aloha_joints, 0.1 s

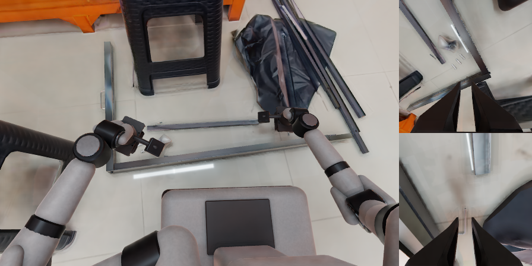R joints -6 28 -22 -88 -58 21 -74, 445 -239 33, 0 1 -100, 99 -10 0, 22. L joints 38 85 40 -136 -12 -3 -82, 343 314 218, 1 0 -100, -90 44 -1, 19. Camera 148 147 929, 30 -6 -95, -5 -100 5
[0.657, 1.481, 0.701, -2.377, -0.216, -0.046, -1.423, 0.21, -0.101, 0.483, -0.380, -1.528, -1.009, 0.373, -1.295, 0.25]

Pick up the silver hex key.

[0.657, 1.481, 0.701, -2.377, -0.216, -0.046, -1.423, 0.22, -0.105, 0.467, -0.374, -1.493, -1.013, 0.362, -1.280, 0.24]
